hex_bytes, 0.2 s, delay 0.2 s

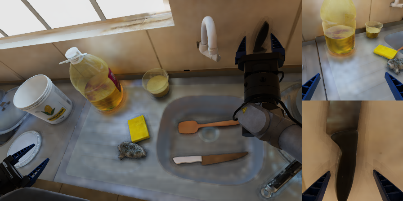R 202 492 504, 22 -8 97, -97 4 23, 70. L -586 523 214, 56 25 79, 82 -1 -58, 101. Camera 829, -25 80 55, 95 30 0

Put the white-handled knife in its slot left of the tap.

6DD7DA6B18067E87FC28D800800800800800800000
